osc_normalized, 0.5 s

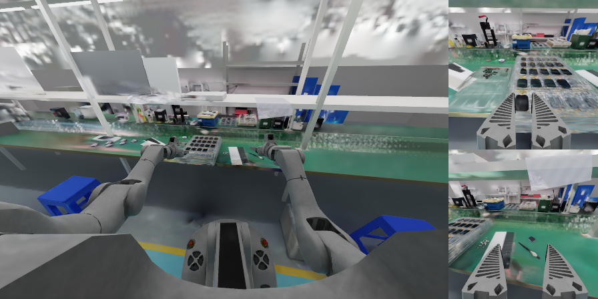R 514 -229 149, 90 0 -43, 0 -100 -1, 119. L 588 324 75, 84 -11 -53, -13 -99 1, 44. Base. Camera -238 23 593, 86 -1 -52, -1 -100 -1

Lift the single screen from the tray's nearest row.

[-0.001, 0.000, 0.003, 0.000, 0.000, 0.000, -0.98, -0.006, 0.000, -0.014, 0.005, 0.004, -0.002, 0.36, 0.000, 0.000, 0.000]
